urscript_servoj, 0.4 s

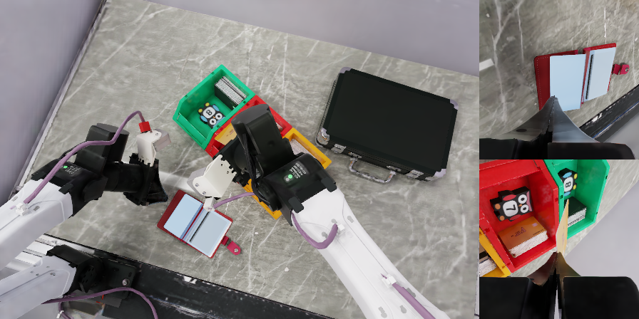R joints 46 107 88 -36 -10 -101, 351 53 175, 29 54 -79, 38 69 62, 1. L joints -8 72 34 -29 31 -5, 208 193 63, 26 -55 -79, -23 -83 50, 0. Camera 143 -4 766, 26 7 -96, 27 -96 0
servoj([0.8009, 1.8664, 1.5440, -0.6258, -0.1760, -1.7693]) # right
rq_move(253) # right
servoj([-0.1470, 1.2635, 0.5881, -0.5126, 0.5386, -0.0840]) # left
rq_move(255) # left

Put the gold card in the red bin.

servoj([0.7774, 2.0031, 1.6019, -0.6649, -0.1491, -1.8082]) # right
rq_move(255) # right
